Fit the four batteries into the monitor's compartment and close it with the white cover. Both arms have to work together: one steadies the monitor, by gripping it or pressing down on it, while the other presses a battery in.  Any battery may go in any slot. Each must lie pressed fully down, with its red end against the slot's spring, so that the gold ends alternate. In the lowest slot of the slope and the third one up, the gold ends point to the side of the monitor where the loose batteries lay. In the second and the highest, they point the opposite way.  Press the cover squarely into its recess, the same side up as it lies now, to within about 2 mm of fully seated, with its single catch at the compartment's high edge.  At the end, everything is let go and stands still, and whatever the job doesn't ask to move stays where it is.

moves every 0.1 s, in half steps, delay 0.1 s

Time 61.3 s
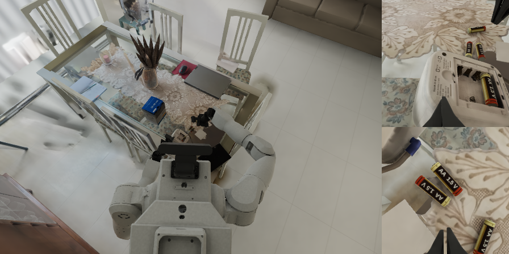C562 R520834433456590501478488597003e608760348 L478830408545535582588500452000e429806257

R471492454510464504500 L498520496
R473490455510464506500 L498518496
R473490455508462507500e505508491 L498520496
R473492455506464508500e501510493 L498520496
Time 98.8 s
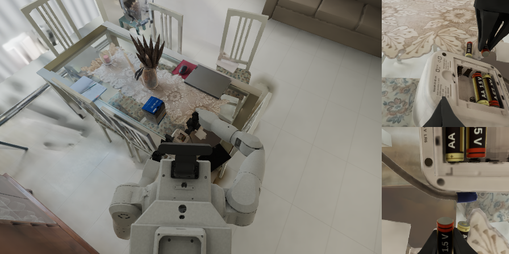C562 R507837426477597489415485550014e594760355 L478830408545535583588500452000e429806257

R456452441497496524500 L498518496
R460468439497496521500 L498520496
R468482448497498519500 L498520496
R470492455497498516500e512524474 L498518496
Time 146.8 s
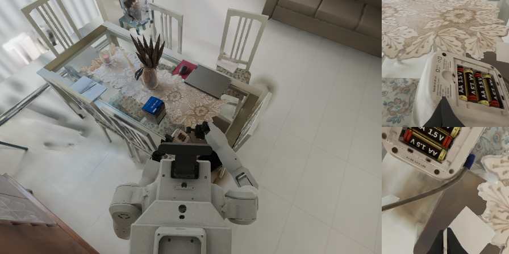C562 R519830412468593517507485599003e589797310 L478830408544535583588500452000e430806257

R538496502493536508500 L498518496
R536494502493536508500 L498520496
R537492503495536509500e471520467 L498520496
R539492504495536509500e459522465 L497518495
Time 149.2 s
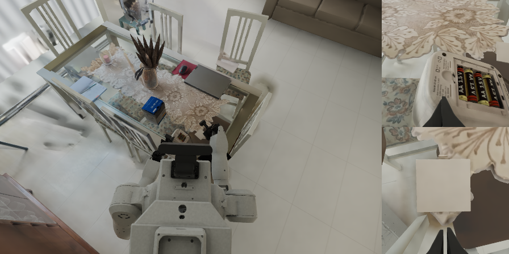C562 R537834416472592528571500571003e551807295 L478830408544535583588500452000e430806257

R503494503 L498520496
R503496503 L498520496
L495518496
L498520496
L498520496
L498518496
L498518496
R496506502500500500540 L495502496
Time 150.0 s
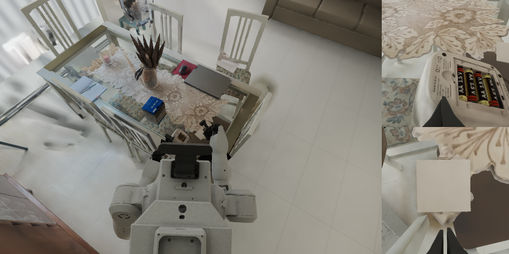C562 R537834416472592528570501571003e551807295 L478830408544535583588500452000e430806257

R493510505500500500540 L490484496
R489518509500500500540 L509466481
R484522512500500500540e468496506 L529448467
R488516508500500500540e469496505 L524456476
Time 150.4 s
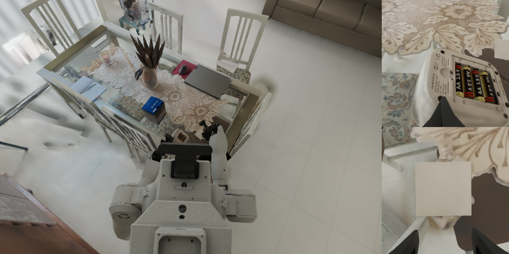C562 R536837417471592527570501571064e549807296 L479826405543538582588501453000e430805254

R485514508502500501526 L523466462
R486516509500500500511 L515470447
R491516508 L511470451
R491516508 L492478448
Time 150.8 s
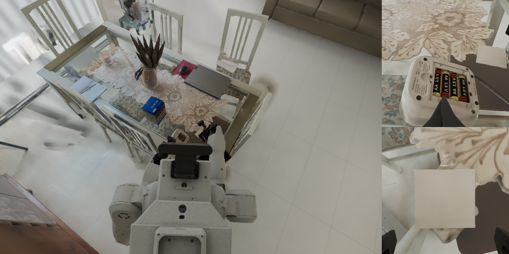C562 R534840419471592527570501571089e545806297 L484820396544538582588500453000e430803247

R489516509 L476480442
R486516509 L470474440
R486516509 L471482435
R488514508 L479482439
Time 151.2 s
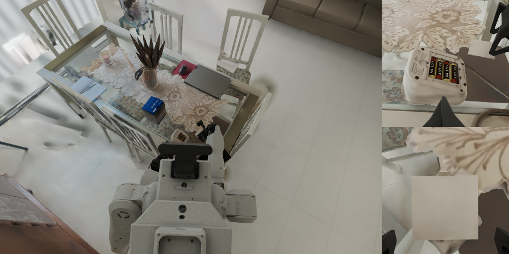C562 R532842420471592527570501571089e544806298 L479817385544539581588500453000e426798236

R491512508 L482482445
R493510505 L486486456
R495510506 L489486467
R495510506 L491486474
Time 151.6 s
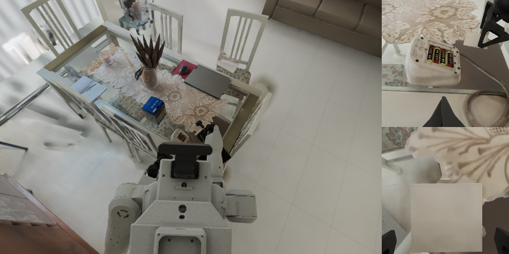C562 R531845421471592527570501571089e542805299 L476815376544539581588500453000e423793227

R493508505 L491486479
R495506503 L492488482
R496506502 L495490485
R497508503 L495490485
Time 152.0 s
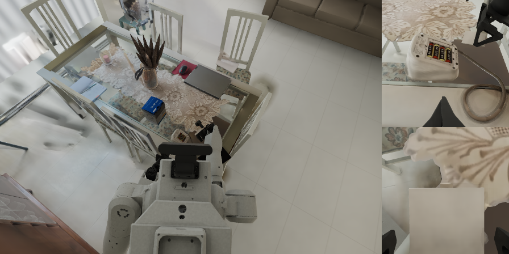C562 R530846422471592527570501571089e541805299 L475814372544539581588500453000e422791223

R497506503 L495490490
R496508505 L497490497
R495510506 L499492502
R496508505e507500501 L500492503
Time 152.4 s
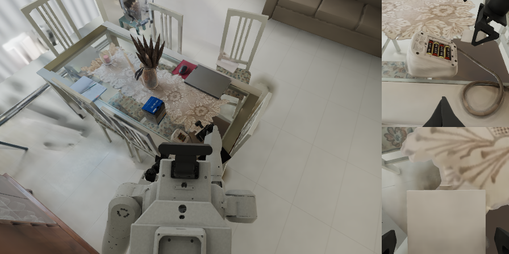C562 R530847423472592527570501571089e541805299 L474814371544539581588500453000e422790222

R496502502e508502499 L500492503
L500492503
L499494502
L500496500
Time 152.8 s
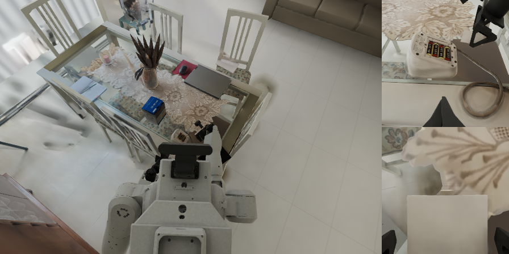C562 R529848423470592527570501571089e541805300 L474814371544539581588500453000e422790222

hold
hold
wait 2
R500500500500498500495
R500500500500498500495
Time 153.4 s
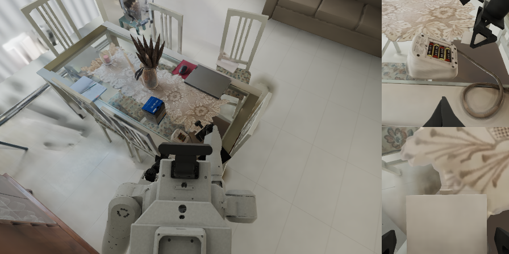C562 R529848423471592527570501571089e542805300 L474813371544538581588500453000e422790222

R500500500500500500492
R500502500500500500492
R498502499502498501492
R498502499500500500492
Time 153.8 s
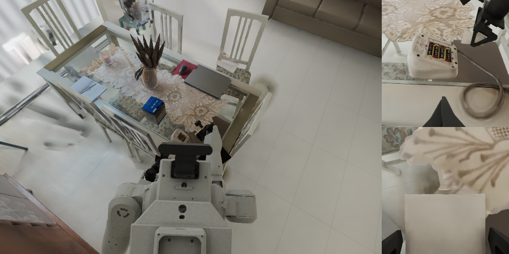C562 R529848423471592528570501571076e542805300 L474813371544538581588500453000e422790222

R498500499500500500492
R500500500500500500492
R500500500500500500492
R500500500500500500495
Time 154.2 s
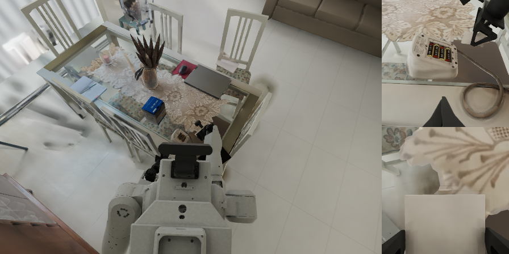C562 R529847423471592528570500572071e542805300 L474813371544538581588500453000e422790222

R500500500500500500495
R500498500500500500506
R501496498
R501486498
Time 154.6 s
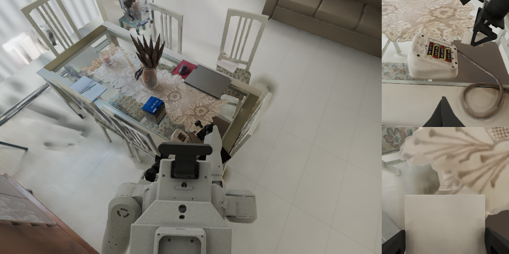C562 R529847423471592528570500572071e542805300 L474813371544538581588500453000e422790222

R501476498
R488460492504496501500
R478450486505494504500
R457450479508490509500
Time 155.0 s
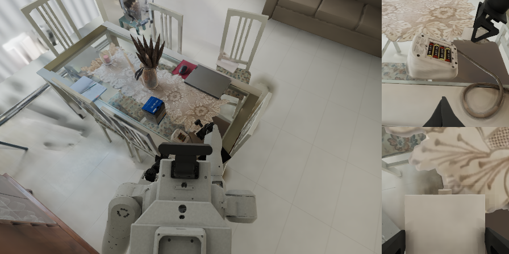C562 R527840422469590529568500573071e542805299 L474813371544538581588500453000e422790222

R444462476511488512500
R446474474509490514500
R436480470510488516500
R431480469513486519500e493506462
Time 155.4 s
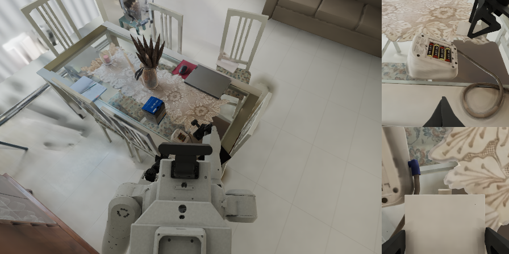C562 R517833418459585532563501578071e540806294 L474813371544538581588500453000e422790222

R437482472512486516500e506506466
R443488469509486514500
R454488473511488512500
R453486475509490514500e511506475
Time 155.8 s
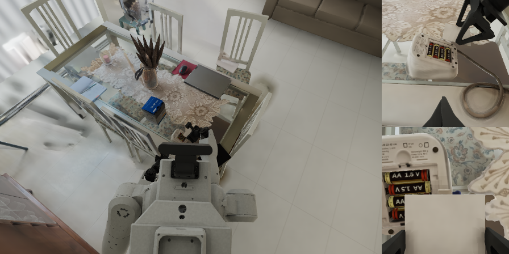C562 R505830413447578535555500584071e539807288 L474813371544538581588500453000e422790222

R463490481504494511500e526506485
R475502486502494504500
R490510494503496503500
R480506493503496505500
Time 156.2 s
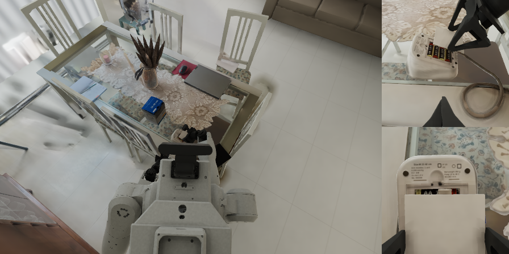C562 R498829410441573534551500586071e541808285 L474813371544538581588500453000e422790222

R478504492503496505500e525504495
R481506491e532504496
R492512493
R503514503
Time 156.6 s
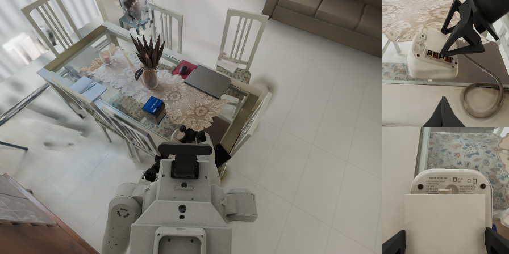C562 R493829408438570534548500588071e543808284 L474813371544538581588500453000e422790222

R494514500499500502500
R494510500e521502503
R497502503e527502508
R505502507
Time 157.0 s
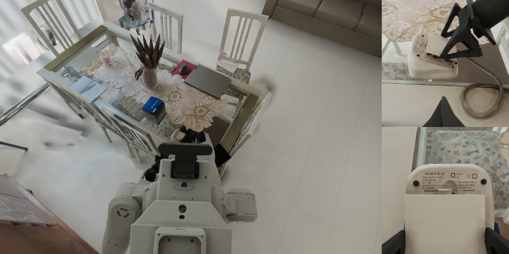C562 R492832408437570534549502587071e544808284 L474813371544538581588500453000e422790222

R506498508
R503498505
hold
hold
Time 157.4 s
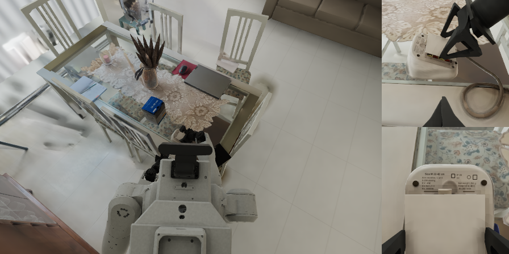C562 R493832409438571534548501588071e547808285 L474813371544538581588500453000e422790222

R503506503503502500500
R503510505
R503510503
R500512503
R499512504500502500500e517500504
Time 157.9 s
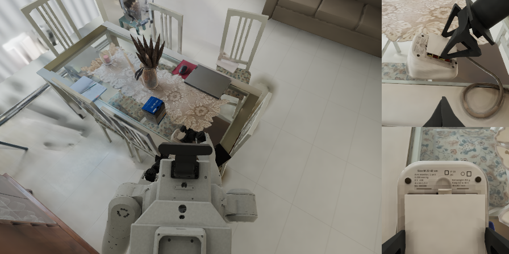C562 R494833410439571535549500587071e547808285 L474813371544538581588500453000e422790222

R500510503e520502504
R501510498
R502508501
R500504503
